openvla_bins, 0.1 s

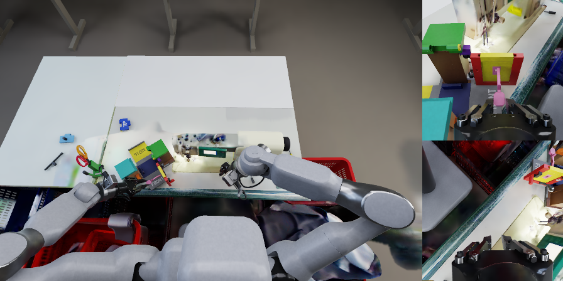R 47 162 990, -31 33 89, -65 -76 5, 18. L -308 206 1091, 57 0 82, 54 75 -37, 19. Camera 1171, -2 -44 -90

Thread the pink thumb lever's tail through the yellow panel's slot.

128 128 128 128 128 128 51 129 130 132 128 128 128 0
